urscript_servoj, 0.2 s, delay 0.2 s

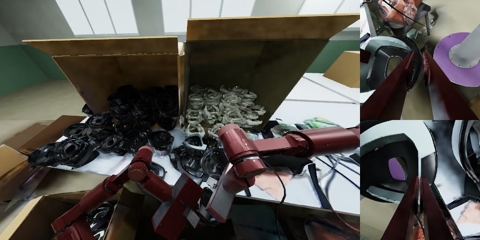R joints 39 74 0 -114 85 93 46, 422 -140 813, 7 -4 -100, 78 -62 8, 1. L joints 11 90 -36 -102 114 -88 -121, 350 -64 800, -27 -64 -72, -74 62 -26, 12. Base. Camera 320 -1 1305, 74 2 -67, 1 -100 -2
servoj([0.6769, 1.2901, 0.0012, -1.9875, 1.4830, 1.6278, 0.8062]) # right
rq_move(251) # right
servoj([0.1954, 1.5696, -0.6248, -1.7781, 1.9933, -1.5272, -2.1036]) # left
rq_move(220) # left
set_base([0.000, 0.000, 0.0000])

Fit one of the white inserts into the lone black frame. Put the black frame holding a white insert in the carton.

servoj([0.6929, 1.3039, -0.0199, -1.9849, 1.4812, 1.6173, 0.8145]) # right
rq_move(255) # right
rq_move(255) # left
set_base([0.000, 0.000, -0.0001])
